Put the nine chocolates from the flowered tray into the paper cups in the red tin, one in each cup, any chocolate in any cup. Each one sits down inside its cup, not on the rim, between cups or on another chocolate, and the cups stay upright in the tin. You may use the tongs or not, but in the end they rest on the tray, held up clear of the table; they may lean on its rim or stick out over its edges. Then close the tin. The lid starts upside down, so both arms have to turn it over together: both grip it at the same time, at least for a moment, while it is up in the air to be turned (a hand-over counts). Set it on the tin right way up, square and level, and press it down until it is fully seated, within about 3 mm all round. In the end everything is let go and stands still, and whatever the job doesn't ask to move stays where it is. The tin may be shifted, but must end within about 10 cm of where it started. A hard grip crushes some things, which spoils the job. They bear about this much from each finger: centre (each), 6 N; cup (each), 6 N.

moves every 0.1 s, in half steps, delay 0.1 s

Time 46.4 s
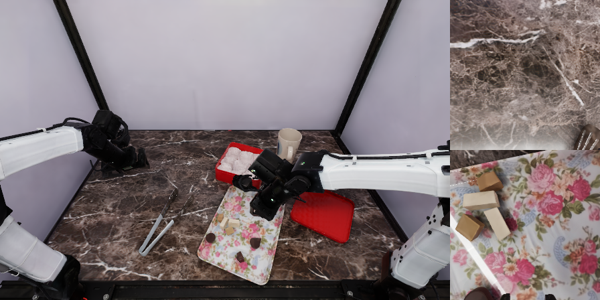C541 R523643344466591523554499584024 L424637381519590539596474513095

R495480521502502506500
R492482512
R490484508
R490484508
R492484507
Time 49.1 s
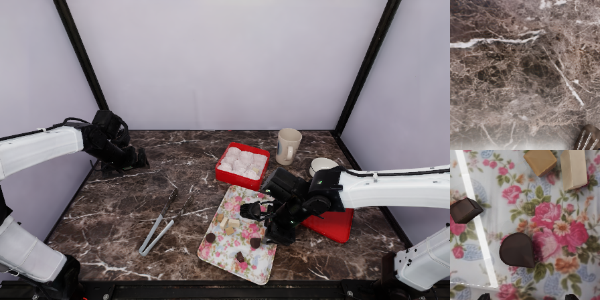C541 R531649329463593508521500598050 L424637381519590539596474513095

R500500487
R500500487
R500498489
R500498494
hold
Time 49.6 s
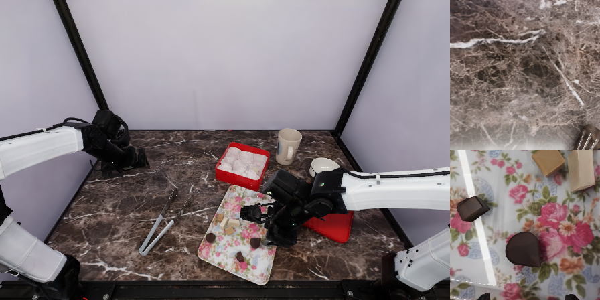C541 R531649327462592508519500598050 L424637381519590539596474513095

hold
hold
hold
R481520505501504504500
R463536509503506508500
R459556509502506506500
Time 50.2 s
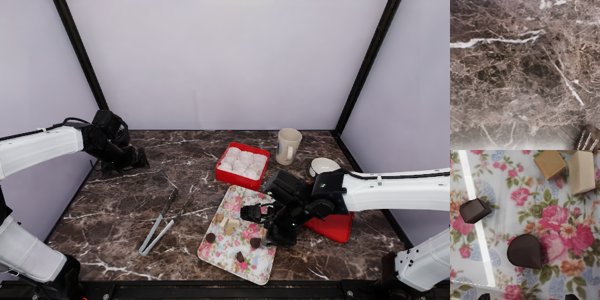C541 R530649327460591508519499598050 L424637381519590539596474513095

R463570509500506500500
R474564510499506498500
R481554511499508496500
R489534510499508498500
R493518509500508500500
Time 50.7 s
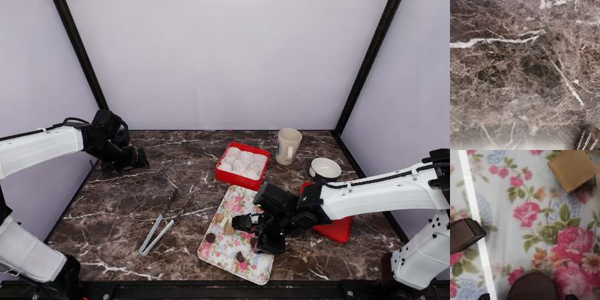C541 R525660327461592507518500598050 L424637381519590539596474513095

R498510507500506500500
R500508506499506498500
R502508506499506498500
R502508506499506496500
R502508506500506496500
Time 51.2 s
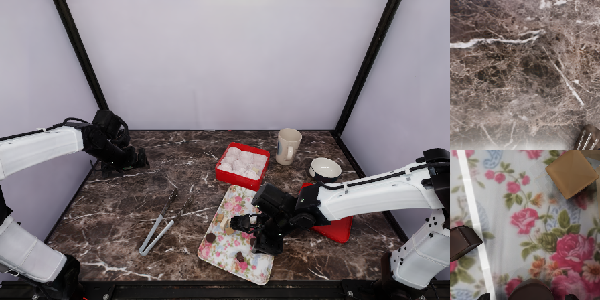C541 R524661327460591507518500598050 L424637381519590539596474513095

R504508505500504496500
R502504506
R500500504
R500498504
R500498504
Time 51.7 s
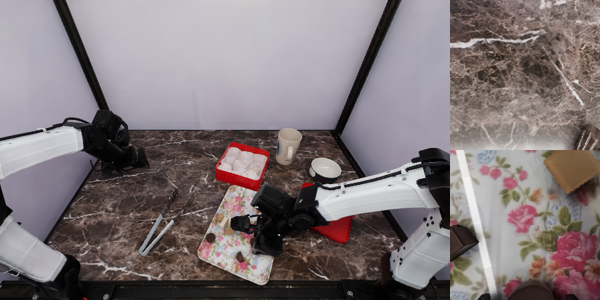C541 R524662327461592507520501598050 L424637381519590539596474513095

R499496503
R498496501
R498496501
R498496501
R498496501
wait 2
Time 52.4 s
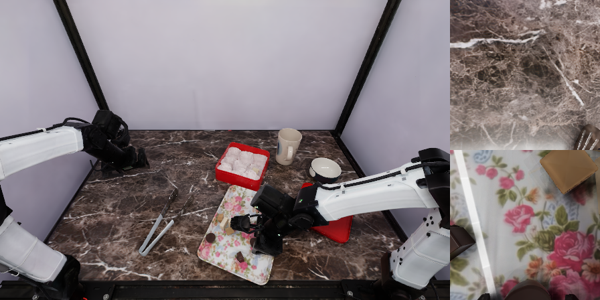C541 R524662328462592508520500598050 L424637381519590539596474513095

R500500500500500500473
R501500497500500500473
R502500499500500500482
R502500499500500500492
R502500499500500500492
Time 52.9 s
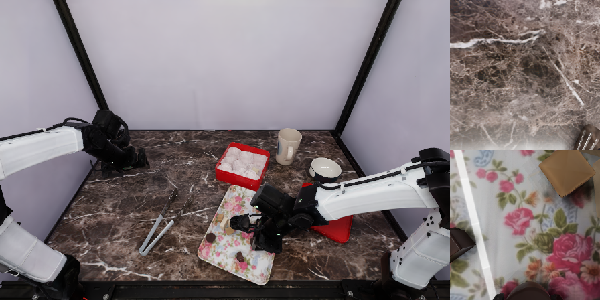C541 R524662328461592508520500598032 L424637381519590539596474513095

R502500499500500500492
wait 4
R515480490495498493490
R532460482493496486490
R517412505495502491490
R495372534501510502490
R483376581503528509490
R488402613503546508490
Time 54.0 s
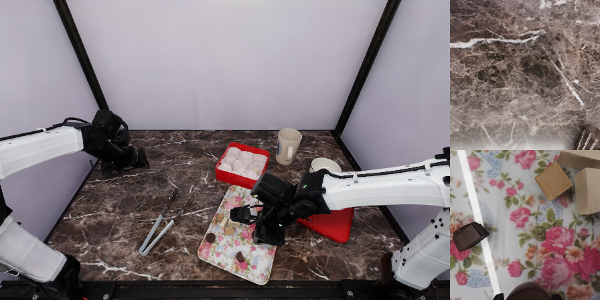C541 R523649330462592508522500598032 L424637381519590539596474513095

R503454642498560501490
R507488657496566495490
R506510666493568494490
R505510669494570496490
R502502668497570497490
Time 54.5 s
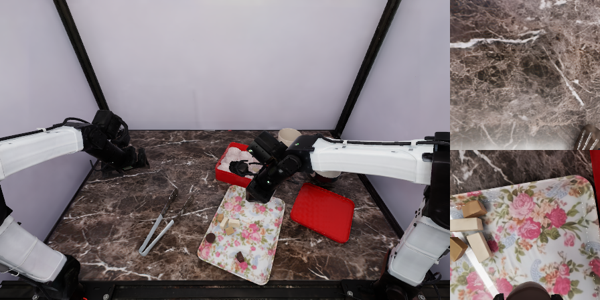C541 R521639359465591522555500584032 L424637381519590539596474513095

R502498666497570499490
R503498665497570499490
R505502664497570499490
R499506654500562500490
R493512641503554503490
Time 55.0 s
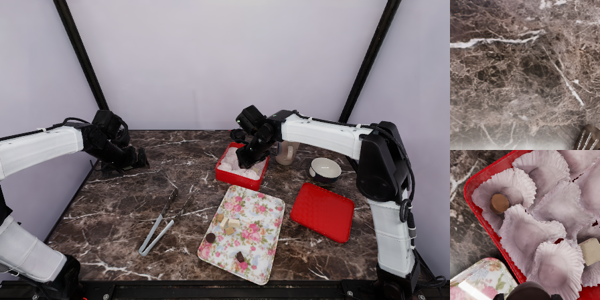C541 R517637396476590536586502552032 L424637381519590539596474513095

R495542602500536500490
R500568570497524497490
R512590534493514492490
R514594516493510492490
R516576509495506493490
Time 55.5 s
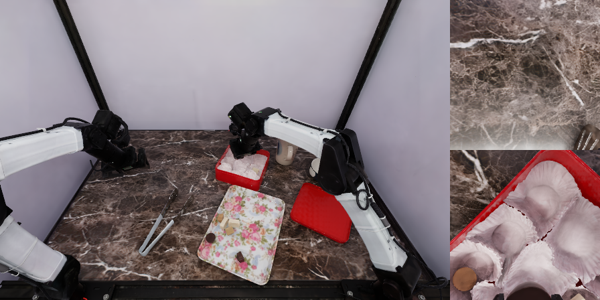C541 R515646408482591538592502540032 L424637381519590539596474513095

R514566508497506497490
R511548513
R507534514
R506524517
R506520515
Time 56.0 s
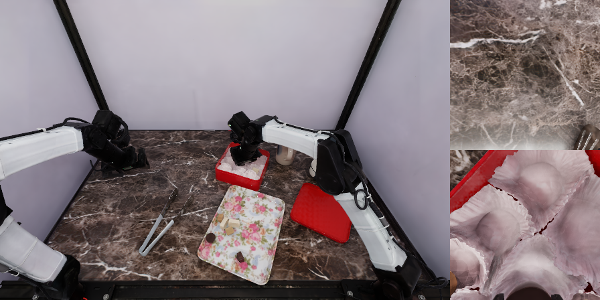C541 R516653407484592535592501539032 L424637381519590539596474513095

R507522514
R507522514
R509520512
R507516508
R503508503
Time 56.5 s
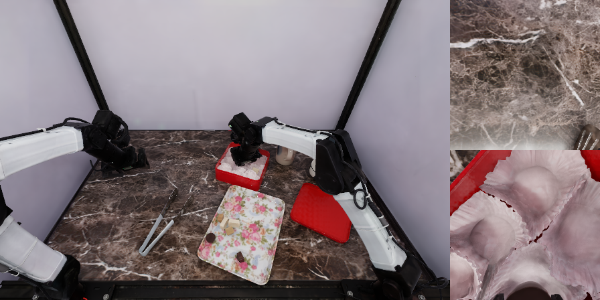C541 R517656409484592536593501538032 L424637381519590539596474513095

hold
R498496501
hold
hold
R499498498
R499498498
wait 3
R499498498499500498514
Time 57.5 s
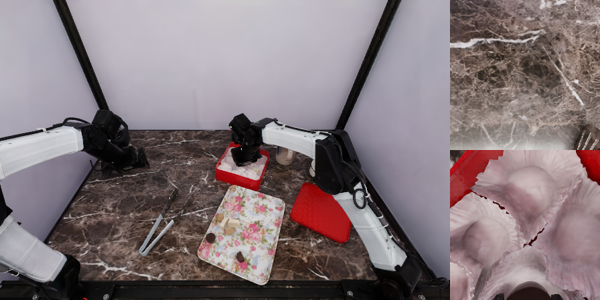C541 R517656409485592537593501537032 L424637381519590539596474513095

R499498498499500498506
hold
hold
hold
hold
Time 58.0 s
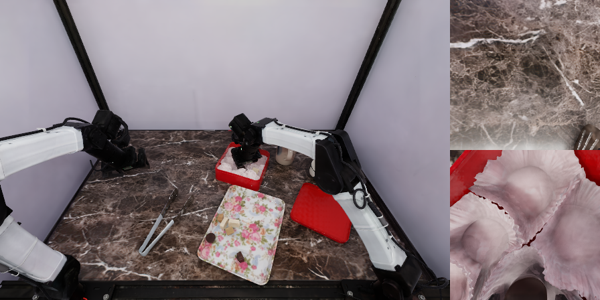C541 R518656410485592537593500537037 L424637381519590539596474513095

hold
R499470498503498501500
R497442497506498504500
R485410478512488508500
R473380461517480513500
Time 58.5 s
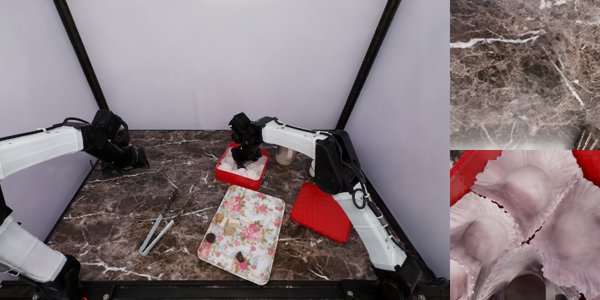C541 R518655409486592536593500537037 L424637381519590539596474513095

R460390408515462512500
R444408367512448510500
R436450334509438507500
R433482324505436507500
R433498324502436506500
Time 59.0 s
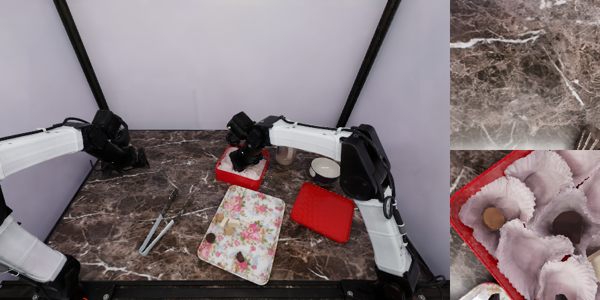C541 R514645388479591535583498555037 L424637381519590539596474513095

R434496328503436508500
R435490330504436511500
R439488329502438512500
R444486342502442512500
R447488356500446513500
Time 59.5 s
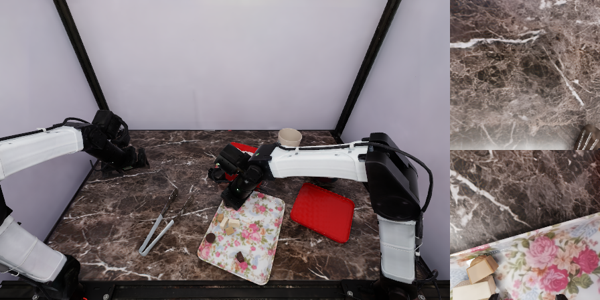C541 R504649354472593523558497582037 L424637381519590539596474513095

R458490379500456511500
R464490398500462511500
R474486424500470511500
R479484442500476511500
R486480462500484511500
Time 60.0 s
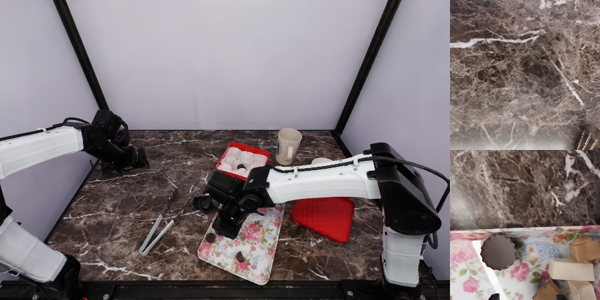C541 R498651334468594516538497592037 L424637381519590539596474513095

R489478476498488511500
R491478482498490511500
R492480484498490511500
R493478486498492511500
R493478486498492511500
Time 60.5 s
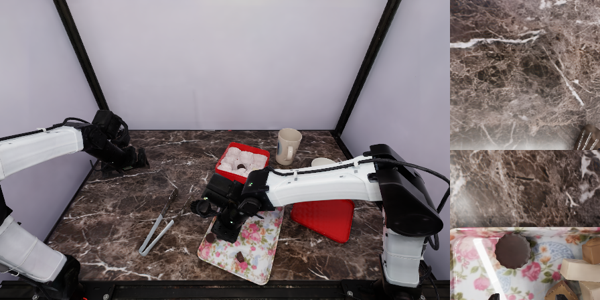C541 R498651332468593515535498593037 L424637381519590539596474513095

R493480488500492511500
R492486490501494508500
R495496493
R498504494
R501506497
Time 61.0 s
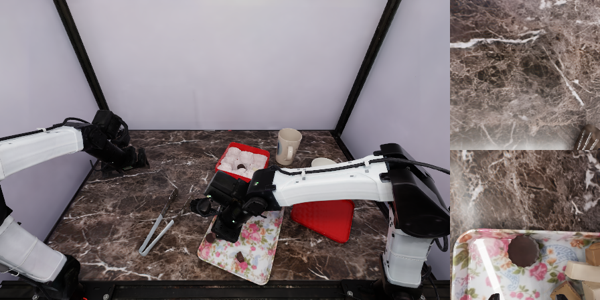C541 R496648330462591514532499595037 L424637381519590539596474513095

R502506499
R503504501
R503504501
R503504501
R503504501
R503504501
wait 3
R487522505500502500512
R474542510501500504511
R467560510501500502508
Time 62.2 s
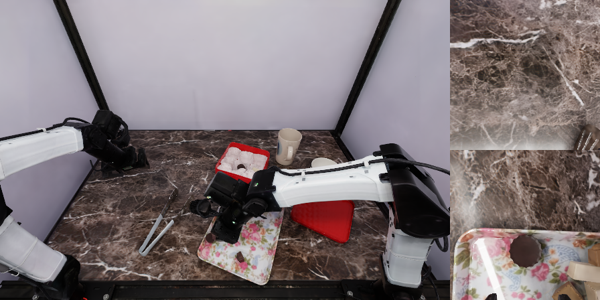C541 R496649330461591513532500595044 L424637381519590539596474513095

R469576509
R477570506499500496500
R481558507
R485536506
R487520505
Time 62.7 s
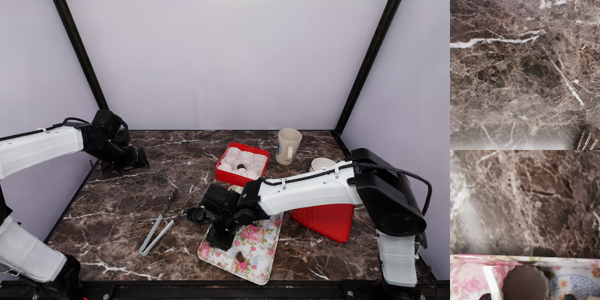C541 R493660331463592513532499595048 L424637381519590539596474513095

R491512503
R494510502
R496510501
R498508501
hold
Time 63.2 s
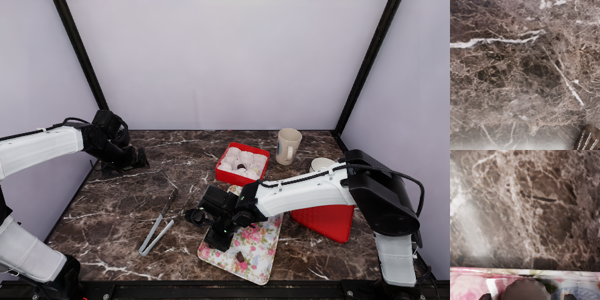C541 R491662332462592513532499595048 L424637381519590539596474513095

hold
R498496501
R498496501
R498496501
R498496501
R498496501
R498496501
R498496501
R498496501
R498496501
R498496501
R498496501
R498496501
R498496501
R498496501
hold
R500498500500500500475
R500500500499500498475
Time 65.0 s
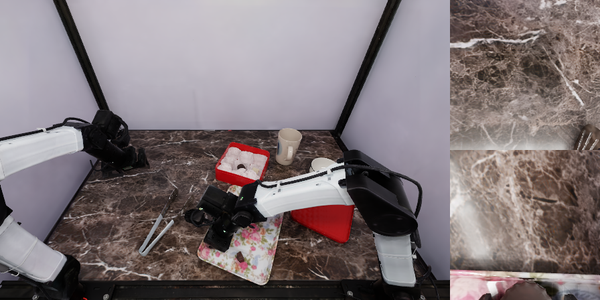C541 R491662332462592513532499595044 L424637381519590539596474513095

R500500500499500498484
R502500499499500498495
R506504498499500498495
R508506499499500496495
R508506499499500496505
R508506499
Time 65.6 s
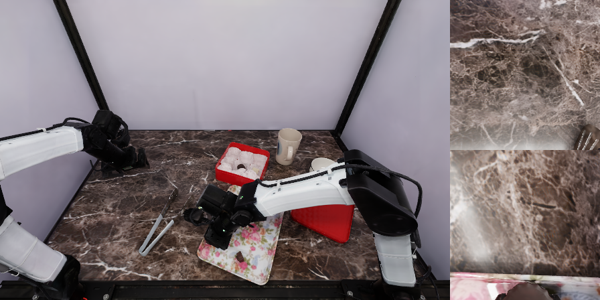C541 R490661332461591513532499595029 L424637381519590539596474513095

R506506498
R504504500
R503504501
hold
hold
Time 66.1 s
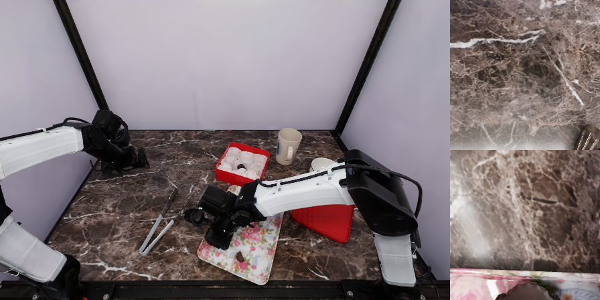C541 R491662332463592513532500595029 L424637381519590539596474513095

hold
R513482495498500494500
R526460490495498487500
R519414506498498494500
R503370526501498504500
R510364567505504513500
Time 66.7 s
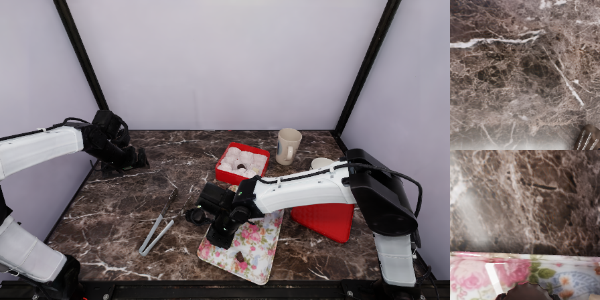C541 R493658331468594511531499595029 L424637381519590539596474513095

R520372599507510519500
R549418633506516515500
R563456647503518509500
R564476651503518508500
R558478651503516509500
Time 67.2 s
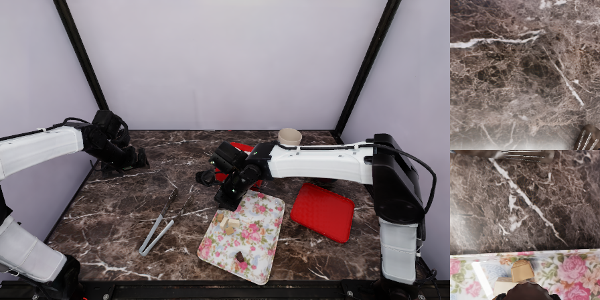C541 R501643358463591519544499590029 L424637381519590539596474513095

R551482650503514509500
R550496648503514508500
R553504644500514506500
R555502644500514506500
R553498644501516508500
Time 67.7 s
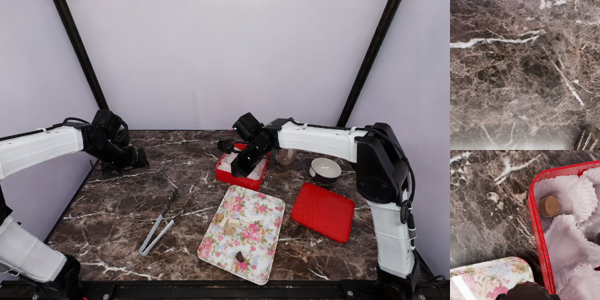C541 R512642386463589527556499583029 L424637381519590539596474513095

R552494645501516508500
R543492640506514511500
R532490633509512512500
R522510601508508510500
R511530575508504510500
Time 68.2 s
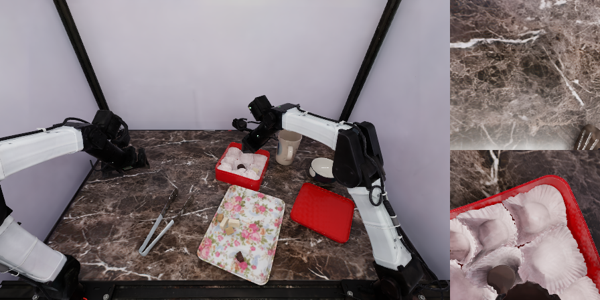C541 R522642417463586536568498573029 L424637381519590539596474513095

R505558530502500506500
R499570513500498504500
R492566501
R491558499500496504500
R491534503502496506500
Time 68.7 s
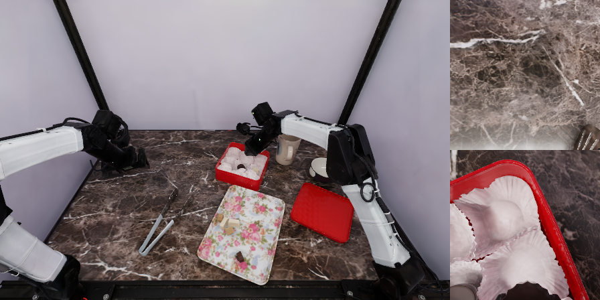C541 R526653421465587535570499571029 L424637381519590539596474513095

R488514509504496505500
R490504508505496507500
R489502506504496505500
R491502505504496505500
R491504505504496505500
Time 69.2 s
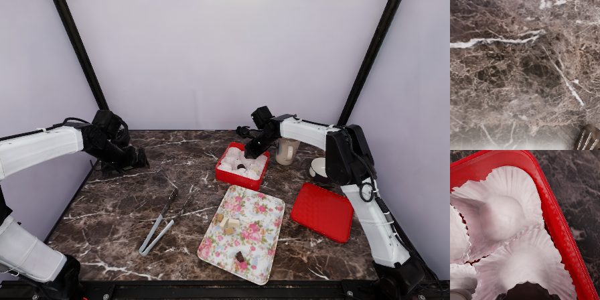C541 R526656422464587535570500572029 L424637381519590539596474513095

R493504505
R496504501
hold
hold
hold
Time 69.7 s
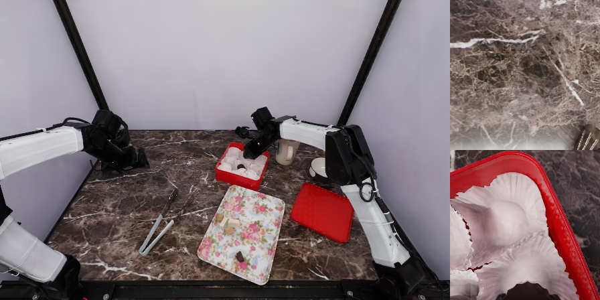C541 R524656422462585536568500573029 L424637381519590539596474513095

hold
hold
R502500499499502498514
R502500499499500498506
hold
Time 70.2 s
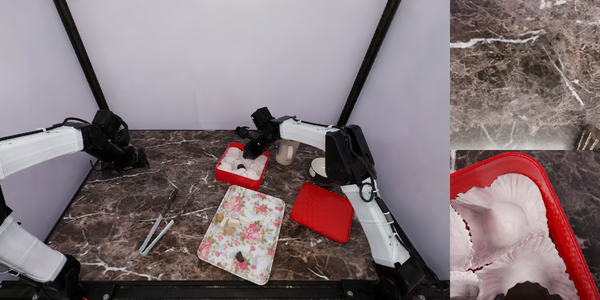C541 R524656422462585536568500573035 L424637381519590539596474513095

hold
hold
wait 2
R502470493
R500442487499496498500
R493414464504486499500
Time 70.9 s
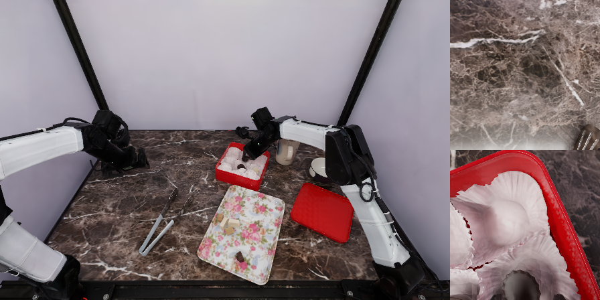C541 R525656421462586535568500573035 L424637381519590539596474513095

R487392443509474501500
R485408384506462500500
R481424334503450497500
R477444306501444497500
R472458308504442499500
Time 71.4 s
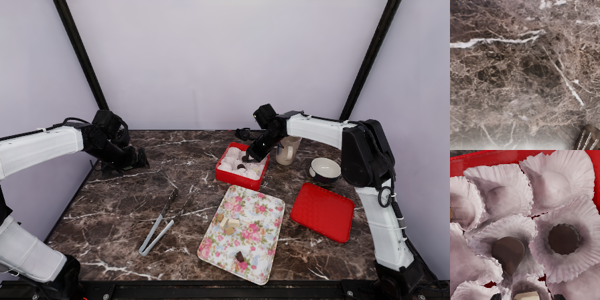C541 R525647404462589526555499583035 L424637381519590539596474513095

R474466315504444500500
R478472318504444500500
R478470320503446501500
R478470320503446501500
R480472318501446502500
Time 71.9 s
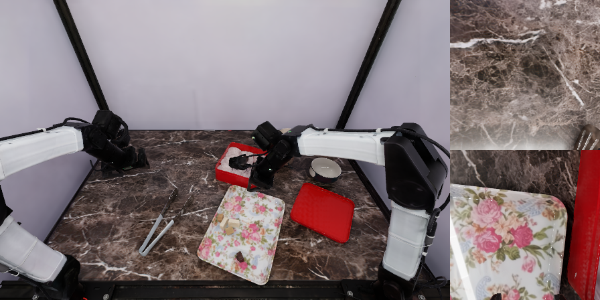C541 R522644363460591509519499598035 L424637381519590539596474513095

R486478313500446500500
R487484319498448501500
R487486328498450501500
R490502357498458501500
R494516379498466501500
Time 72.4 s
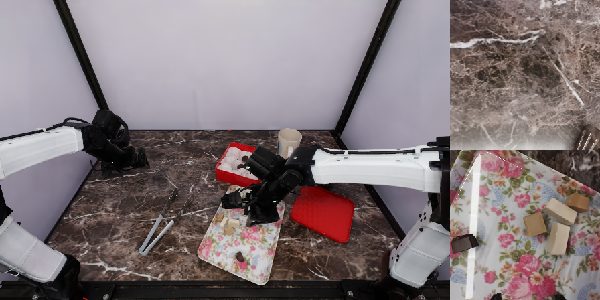C541 R517642333459591497488497599035 L424637381519590539596474513095

R506534417497480497500
R508542448495488498500
R504524477
R498510490
R495500493
